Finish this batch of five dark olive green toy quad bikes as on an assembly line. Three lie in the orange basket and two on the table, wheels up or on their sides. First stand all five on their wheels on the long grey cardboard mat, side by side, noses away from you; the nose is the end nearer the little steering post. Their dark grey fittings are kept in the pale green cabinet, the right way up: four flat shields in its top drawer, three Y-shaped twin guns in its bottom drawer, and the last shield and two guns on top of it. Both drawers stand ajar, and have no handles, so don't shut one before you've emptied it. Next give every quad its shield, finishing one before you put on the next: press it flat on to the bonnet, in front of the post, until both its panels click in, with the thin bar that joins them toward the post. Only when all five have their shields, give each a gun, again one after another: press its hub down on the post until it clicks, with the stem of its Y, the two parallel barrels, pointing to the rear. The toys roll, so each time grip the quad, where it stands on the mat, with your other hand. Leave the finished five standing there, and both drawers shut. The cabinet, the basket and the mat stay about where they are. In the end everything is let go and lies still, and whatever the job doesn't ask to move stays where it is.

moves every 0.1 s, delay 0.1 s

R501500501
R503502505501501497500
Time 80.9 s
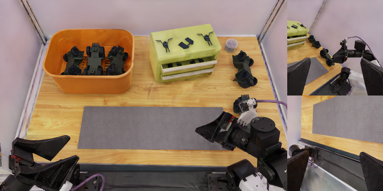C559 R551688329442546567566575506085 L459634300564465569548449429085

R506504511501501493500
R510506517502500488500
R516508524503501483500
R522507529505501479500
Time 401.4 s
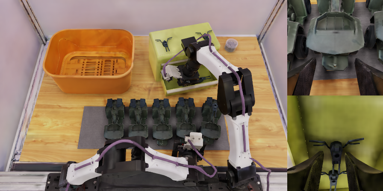C559 R550733408475597502474491596036 L542733339505527596600503494065

R499498500
R499498500
R499499500
R498498500
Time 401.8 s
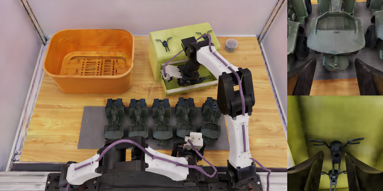C559 R550733408476597502474491596036 L542733339505527596600503494065

R498498499500500501465 L502500500500500500464
R498498499500500501465 L502500500500500500464
R499499500500501501477 L502500500500500499474
R499499500500501501484 L502500500500500499487
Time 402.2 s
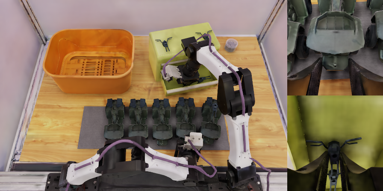C559 R550733408476597502474491596017 L542733339505527596600504494042

R499499500500500501484 L502500500500500499487
R498499500500500501484 L502500500500500499487
R501486491496500500490
R504474482493500499490
R504474483493501499490
R503465487496502500490
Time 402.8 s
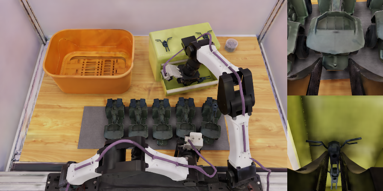C559 R550729407476597500474493596017 L542733339505527596600504494042

R502461489498503501490
R500456493501508502490
R499453496505513503490
R500456491505519504490
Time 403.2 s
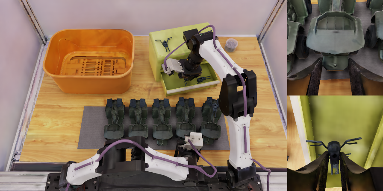C559 R550718406474596504478490597017 L542733339505527596600503494042

R502461485504524505490
R503471478501527505490
R504483474499529504490
R502492476498530504490
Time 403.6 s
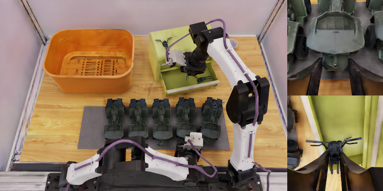C559 R551705400471595515500485599017 L543733339506527596600502494042

R501497479498531503490
R500499482499531503490
R501500485499532503490
R501502486499532502490
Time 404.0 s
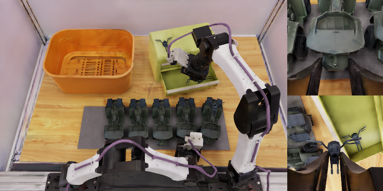C559 R552702392472594520527488596017 L543733339506527596600502494042

R501503488498532502490
R500505489498532502490
R500507490497532502490
R500508490497533501490
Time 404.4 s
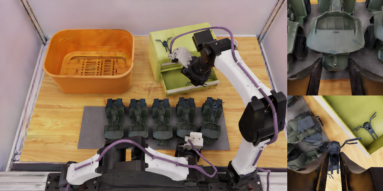C559 R552702386475594524553492585017 L543733339506527596600502494042

R500508490497533501490
R499509490497533501490
R498509490497533501490
R498509491497533500490
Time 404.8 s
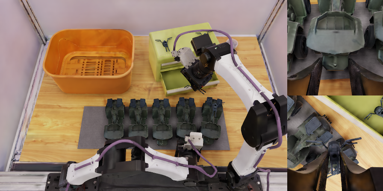C559 R551703381480595526575498567017 L543733339506527596600502494042

R497510491497533499490
R497510490497533499490
R497510489496534498490
R497509488496534497490
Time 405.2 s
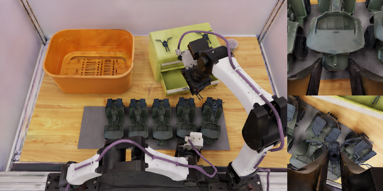C559 R549705378486595526590502543017 L543733339506527596600502494042

R497509486496534496490
R497509483495533495490
R497509482495533494490
R495508486497528494490
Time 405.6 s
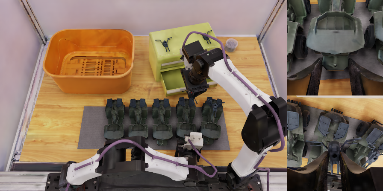C559 R547705374492596526598503520017 L543733339506527596600502494042

R494507491499523494490
R494507496500517495490
R498509498500512494490
R501511499499509493490
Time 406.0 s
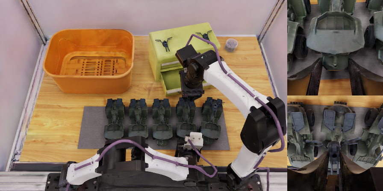C559 R543705370497597525600503500017 L543733339506527596600502494042

R504514498498506493490
R505516497498504492490
R505519496497503492490
R505518497497503492490
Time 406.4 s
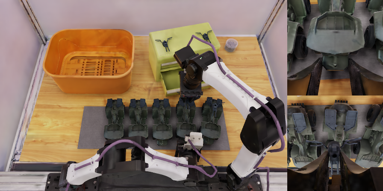C559 R542706369498597524600503496017 L543733339506527596600502494042

R505516499498502493490
R506514501499502493490
R506514501499502493490
R505513502499502493490
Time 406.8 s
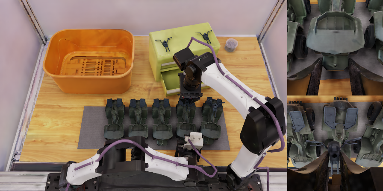C559 R542707369499597523600502496017 L543733339506527596600502494042

R505512502499502493490
R504511502499501494490
R503510501498501495490
R503507501499501497490
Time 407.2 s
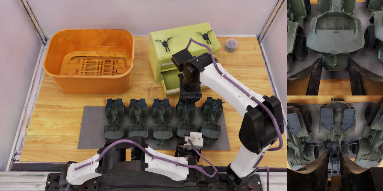C559 R543709369504597523600497495017 L543733339506527596600502494042

R502502500
hold
hold
hold
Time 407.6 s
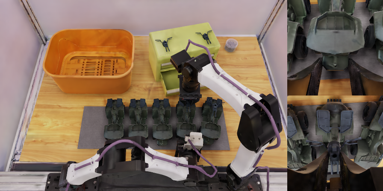C559 R544710369506597522600495494017 L543733339506527596600502494042

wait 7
R500502499500502500490
R501505498500503499490
R501506498500503499490
R501507499500503499490
R500507502501503499490
R500506503502503499490
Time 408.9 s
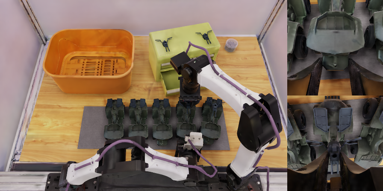C559 R544712368507598520599494491017 L543733339506527596600502494042

R500505503502502499490
R500503503
R499501504
R499501504
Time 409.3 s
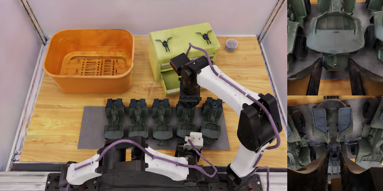C559 R544713368508598520599494490017 L543733339506527596600502494042

R500501503
R500501503
R500501502
hold
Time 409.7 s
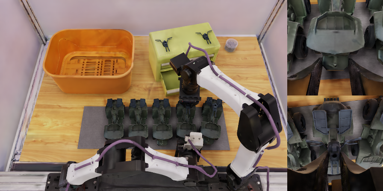C559 R544713368508597522599494489017 L543733339506527596600502494042

R500504500
R500507500
R500507500
R500504500
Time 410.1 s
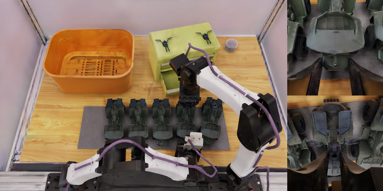C559 R544715368509597522599494489017 L543733339506527596600502494042

R499502501
hold
hold
hold
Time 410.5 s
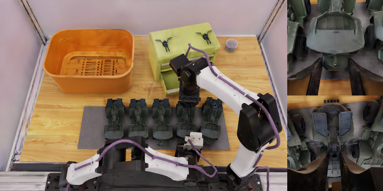C559 R544715369508597522599494489017 L543733339506527596600502494042

hold
R500505499
R500508499
R500509499
R500509501
R500509501
R500511501
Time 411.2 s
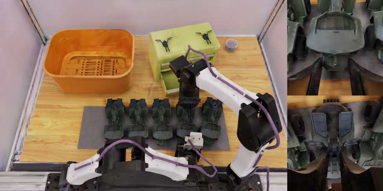C559 R544717368509597522599494489017 L543733339506527596600502494042

R500509501
R500506501
R500505501
R500505501
